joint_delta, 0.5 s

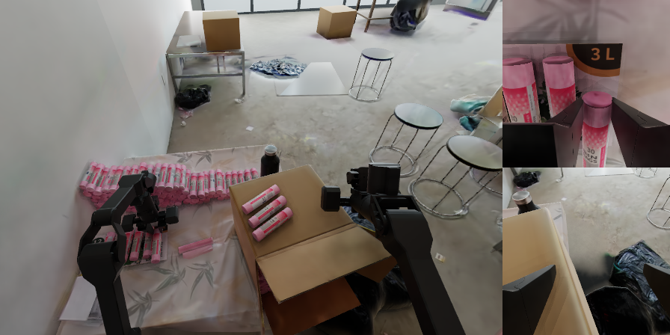R joints -1 69 76 -44 0 1, 356 -292 295, 80 -2 -60, -3 -100 -1, 86. L joints 7 124 100 -72 0 -5, 388 332 40, -10 -2 -99, 20 -98 0, 21. Camera -61 -25 819, 71 1 -71, 0 -100 -1

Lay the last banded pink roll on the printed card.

L500505481524500500513
